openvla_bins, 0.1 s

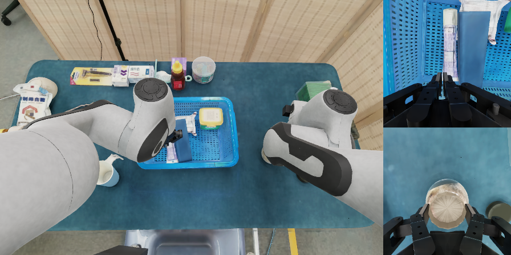R 307 71 762, -1 39 92, 98 18 -6, 54. L -93 54 752, -3 41 91, 99 -11 8, 4. Camera 826, 2 -39 -92

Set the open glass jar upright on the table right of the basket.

128 128 128 128 128 128 41 128 128 128 127 128 128 12
